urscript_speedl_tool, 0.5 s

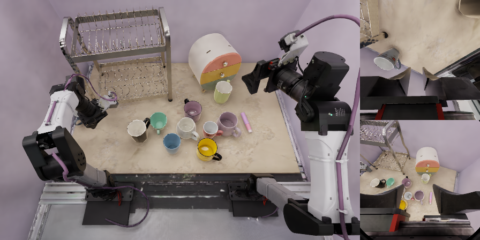R 250 437 416, -38 26 89, 92 1 39, 89. L -389 731 390, 6 99 15, 58 9 -81, 34. Camera 858, 0 87 49, 100 -1 0

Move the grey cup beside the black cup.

speedl(in_tool([0.000, 0.000, 0.000, 0.00, 0.00, 0.00]), a=5) # right
rq_move(0) # right
speedl(in_tool([-0.060, -0.076, -0.023, -0.01, -0.02, 0.30]), a=5) # left
rq_move(158) # left
